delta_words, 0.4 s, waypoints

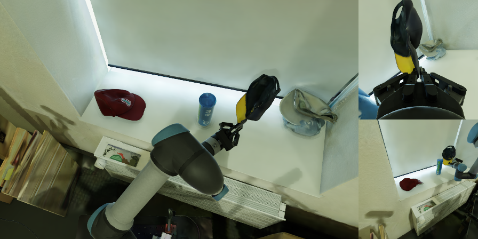R 274 1120 539, 76 17 62, 54 37 -76, 6. Camera 1257, 0 89 46, 100 0 0

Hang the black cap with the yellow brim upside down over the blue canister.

R left 21 up 52 near 5 tipnear 15 ccw 8 tipright 30 close 6
